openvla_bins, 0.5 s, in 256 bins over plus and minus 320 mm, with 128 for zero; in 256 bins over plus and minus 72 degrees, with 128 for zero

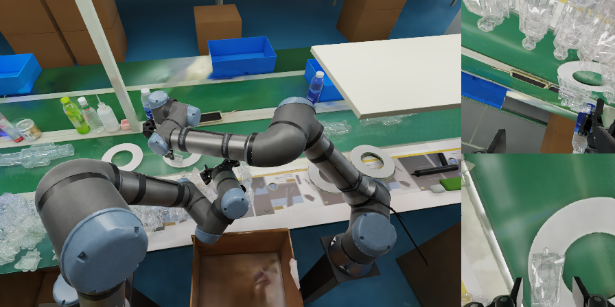R -260 -1 1139, 1 64 77, 17 -76 63, 52. L -55 28 962, -22 -38 90, -86 51 0, 87. Camera 960, 0 -63 -77

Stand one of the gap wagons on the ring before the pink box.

132 122 117 130 149 140 152 128 128 128 128 128 128 255
